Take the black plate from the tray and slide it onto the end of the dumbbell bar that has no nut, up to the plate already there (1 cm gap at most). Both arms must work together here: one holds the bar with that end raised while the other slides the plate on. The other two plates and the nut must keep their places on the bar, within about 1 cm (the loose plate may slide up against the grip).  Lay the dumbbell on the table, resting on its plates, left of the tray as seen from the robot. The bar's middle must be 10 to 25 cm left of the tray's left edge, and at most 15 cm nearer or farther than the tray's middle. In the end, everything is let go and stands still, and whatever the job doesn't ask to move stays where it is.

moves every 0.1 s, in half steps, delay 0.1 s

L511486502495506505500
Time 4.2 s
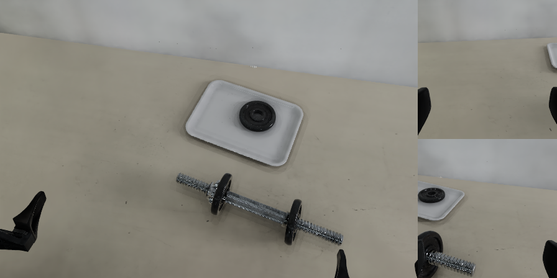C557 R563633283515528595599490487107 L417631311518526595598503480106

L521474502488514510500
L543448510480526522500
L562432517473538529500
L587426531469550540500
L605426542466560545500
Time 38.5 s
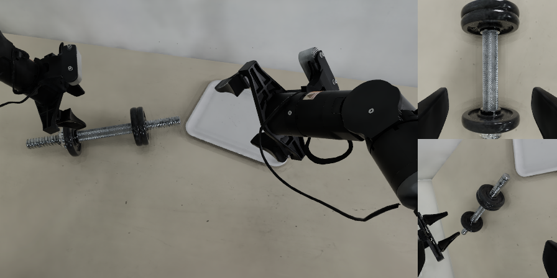C557 R511610334443565550554576463106 L432642360535592519518513403074

hold
hold
hold
hold
hold
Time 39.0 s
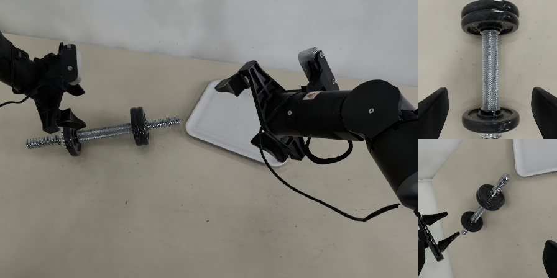C557 R511610334443565550554576463106 L432642360535592519518513403074

hold
hold
hold
hold
hold
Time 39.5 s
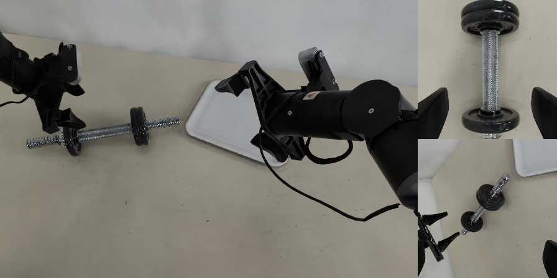C557 R511610334443565550554576463106 L432642360535592519518513403074

hold
hold
hold
hold
hold
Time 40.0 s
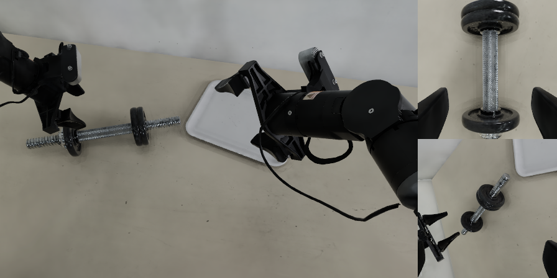C557 R511610334443565550554576463106 L432642360535592519518513403074

done
